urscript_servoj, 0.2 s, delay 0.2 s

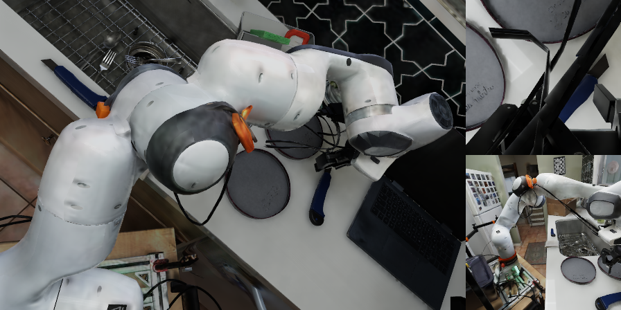R joints -16 40 -70 -94 41 107 82, 616 234 81, 2 2 -100, 100 8 2, 56. Camera 1 0 856, 40 29 -87, 92 -12 38
servoj([-0.2754, 0.7034, -1.2177, -1.6367, 0.7125, 1.8620, 1.4248])
rq_move(94)

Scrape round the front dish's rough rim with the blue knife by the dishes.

servoj([-0.2532, 0.7306, -1.3012, -1.7060, 0.8323, 1.8703, 1.7537])
rq_move(93)
